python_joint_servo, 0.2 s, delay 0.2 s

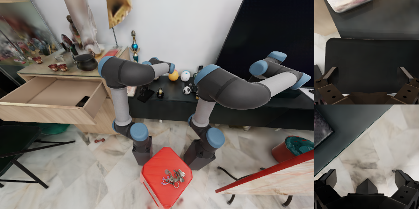R joints -238 -101 104 -94 -89 -17, 333 -531 755, 2 -1 -100, -66 -75 -1, 85. L joints -201 -79 98 67 -280 92, 412 279 639, 13 13 -98, 91 -40 7, 85. Camera -328 115 1277, 68 4 -73, 8 -100 1
right.servo_j([-4.159, -1.769, 1.816, -1.640, -1.562, -0.297])
right.gripper.move(0.085)
left.servo_j([-3.516, -1.375, 1.707, 1.163, -4.888, 1.607])
left.gripper.move(0.085)

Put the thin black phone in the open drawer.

left.servo_j([-3.429, -1.546, 1.864, 0.972, -4.771, 1.701])
left.gripper.move(0.075)
